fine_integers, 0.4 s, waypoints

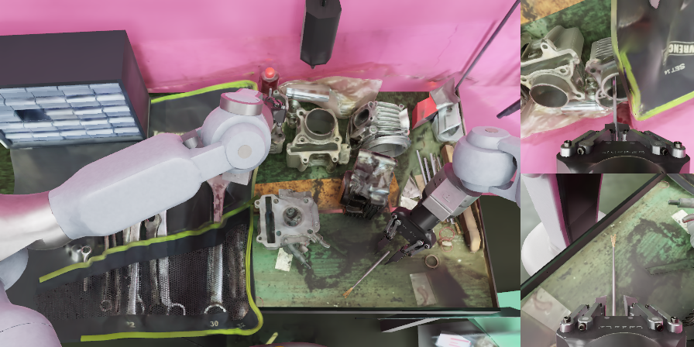R 297 -213 11, -30 40 -87, 79 62 1, 24. L 597 -9 150, 66 -23 -72, 34 94 1, 4. Camera 114 51 918, 39 -3 -92, -9 -100 0
29687,-21301,1131,-11569,-23900,-3195,2399,59718,-855,14995,4128,23408,-1601,385

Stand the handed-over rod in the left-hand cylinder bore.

29609,-21653,781,-11690,-23807,-3105,0,59684,-1074,14451,4122,23475,-1631,1992
